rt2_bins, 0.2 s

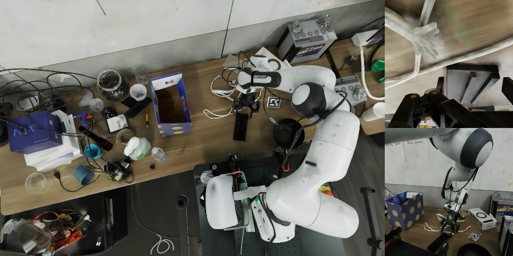R 460 29 19, -63 15 -76, -23 -97 -1, 80. Camera 74 339 1309, 25 -1 -97, -7 -100 0

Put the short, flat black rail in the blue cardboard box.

0 128 128 128 128 128 128 142
